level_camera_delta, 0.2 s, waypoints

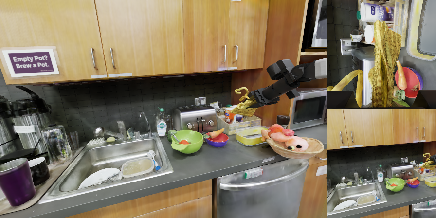R 425 138 603, -7 55 83, 16 83 -53, 29. Camera 409, -2 21 98, 100 8 0

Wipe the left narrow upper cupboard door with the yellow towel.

R462459492525498510471
